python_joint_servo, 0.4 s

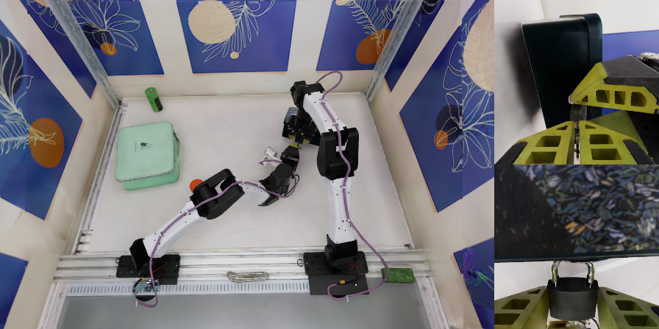R joints 10 133 123 -78 2 33, 452 -230 88, 2 -2 -100, -39 -92 2, 31. L joints -60 154 99 56 -40 -86, 420 -205 82, 94 -35 2, -3 -4 100, 1. Camera -186 -37 961, 52 1 -86, -1 -100 -2
right.servo_j([0.174, 2.328, 2.144, -1.365, 0.030, 0.580])
right.gripper.move(0.031)
left.servo_j([-1.043, 2.681, 1.720, 0.985, -0.690, -1.500])
left.gripper.move(0.001)

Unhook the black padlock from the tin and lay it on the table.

right.servo_j([0.177, 2.318, 2.130, -1.374, 0.009, 0.574])
right.gripper.move(0.000)
left.servo_j([-1.037, 2.691, 1.743, 0.970, -0.682, -1.500])
left.gripper.move(0.000)
